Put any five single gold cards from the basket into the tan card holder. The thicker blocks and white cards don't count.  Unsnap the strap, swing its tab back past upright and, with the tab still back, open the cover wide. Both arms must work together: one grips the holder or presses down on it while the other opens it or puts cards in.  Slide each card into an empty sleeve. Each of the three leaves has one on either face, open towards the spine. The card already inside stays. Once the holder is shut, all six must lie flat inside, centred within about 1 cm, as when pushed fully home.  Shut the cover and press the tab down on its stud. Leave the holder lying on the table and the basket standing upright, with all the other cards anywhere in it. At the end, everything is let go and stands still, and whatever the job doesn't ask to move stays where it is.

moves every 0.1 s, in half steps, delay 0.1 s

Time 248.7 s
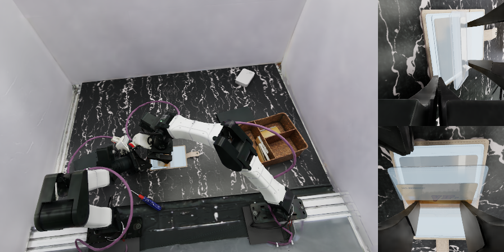C557 R468718354470595493491505599055 L454718346562554556567426498000

R482508502508498503500 L493518489491498505500
R482508502508498503500 L493518489491498505500
R482508502508498503500 L493518489491498505500
R482508502508498503500 L493518489491498505500
R484508502506500503500 L493518489491498505500
R484508502506500503500 L493518489491498505500
R484508502506500503500 L493518489491498505500
R484508502506498503500 L493516489491498505500
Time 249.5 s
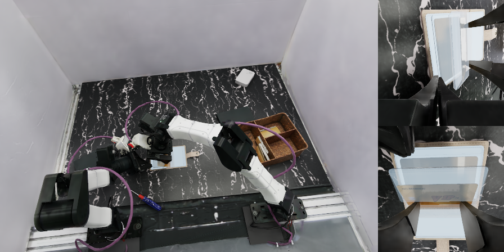C557 R468718354470595493491504600055 L454718346562554556567426498000

R486508502506498503500 L493518489491498505500
R486508502506498503500 L493518489491498505500
R486508502506498503500 L493516489491498505500
R486508502506498503500 L495518489491498505500
R486508502506498503500 L495518489491498505500
R486508502506498503500 L493518489491498505500
R486508502506498503500 L493518489491498505500
R486508502 L493518489491498505500
R486508502 L493518489491498505500
R486508502 L493518489491498505500
R492500503 L493518489491498505500
R498492504 L495518489491498505500
R504480504 L493518489491498505500
R508468505 L493516489491498505500
R502454504 L493518489491498505500
R494438503 L493518489491498505500
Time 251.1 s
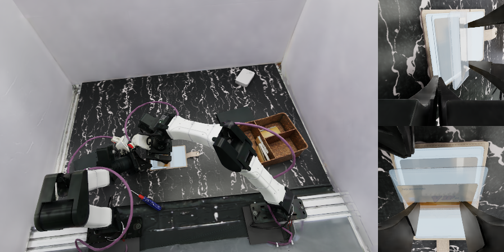C557 R468718354470595494491503600055 L454718346562554556567426498000

R494440503 L493518489491498505500
R505450507 L493516489491498505500
R531478511501504492500 L495516489491498505500
R546490519502506486500 L495516489491498505500
R546490521502508486500 L493518489491498505500
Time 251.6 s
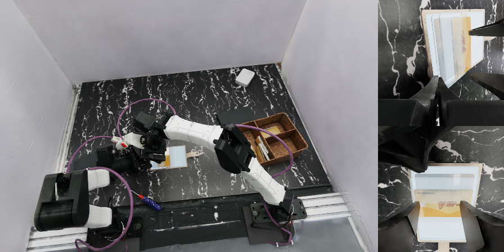C557 R461711352463593493487502599055 L454718346562554556567426498000

R546490521504508486500 L493518489491498505500
R542488521503506488500 L493518489491498505500
R534488520505506490500 L493516489491498505500
R526486519505506492500 L493518489491498505500
R515486514504504496500 L493518489491498505500
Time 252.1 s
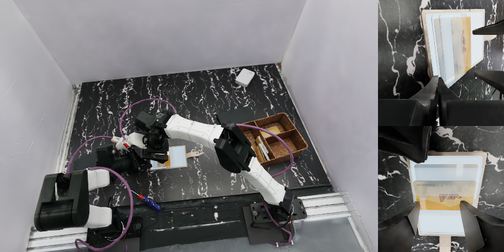C557 R465712352468594493489504599055 L454718346562554556567426498000

R504484504 L493518489491498505500
R496484500 L493516489491498505500
R492484499504498504500 L493516489491498505500
R492484499503498506500 L495518489491498505500
R492488499 L495518489491498505500
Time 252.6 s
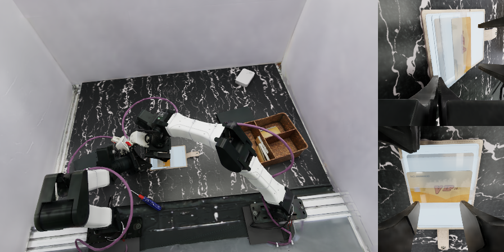C557 R467711354470595495490503600055 L454718346562554556567426498000

R494494501 L493518489491498505500
R496504502 L493518489491498505500
R496510500 L493518489491498505500
R496512500 L493518489491498505500
R498510498 L493518489491498505500
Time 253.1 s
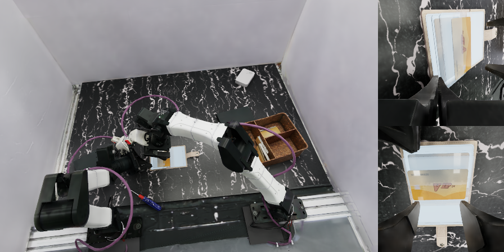C557 R467709354468595496490501600055 L454718346562554556567426498000

R500510500 L493518489491498505500
R500508500 L493516489491498505500
R500506498 L493516489491498505500
R498504498 L493518489491498505500
R500504498 L495518489491498505500
R500504498 L495516489491498505500
R522510500498500496500 L493516489491498505500
R542514501 L493518489491498505500
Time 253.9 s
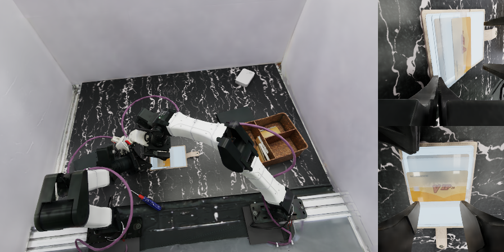C557 R467710354468595496490501599055 L454718346562554556567426498000

R560518501499498494500 L493518489491498505500
R558502504500498498500 L493516489491498505500
R531480513506498505500 L493518489491498505500
R508484515507498509500 L493516489491498505500
R497496508505498507500 L493516489491498505500
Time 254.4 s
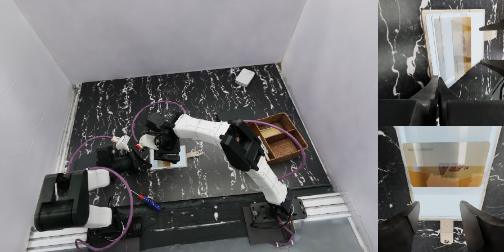C557 R477715353474596494489504599055 L454718346562554556567426498000

R498504504 L493518489491498505500
R494506501 L493516489491498505500
R490508503 L495518489491498505500
R492508501 L495516489491498505500
R492512501 L493518489491498505500
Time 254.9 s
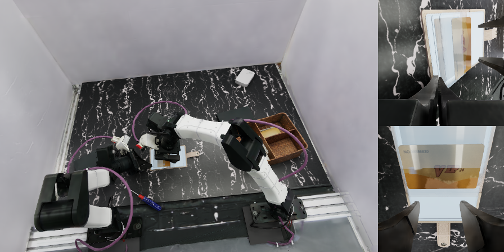C557 R476716354472596495489502599055 L454718346562554556567426498000

R490516501 L493518489491498505500
R492518499 L493518489491498505500
R490522499 L493518489491498505500
R486526496 L493516489491498505500
R488526497 L493518489491498505500
